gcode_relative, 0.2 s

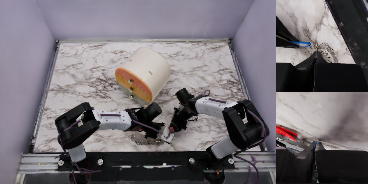R 149 -119 17, -11 44 -89, -44 -83 -36, 4. L 107 -75 37, -28 -70 -66, -89 45 -11, 3. Camera -164 38 965, 49 0 -87, -1 -100 0

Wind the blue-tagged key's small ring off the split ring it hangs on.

T1 G91 G1 X0.0 Y0.6 Z-0.1 A0.0 B0.0 C0.0 S0.0
T2 G91 G1 X0.0 Y0.0 Z0.0 A0.0 B0.0 C0.0 S0.0
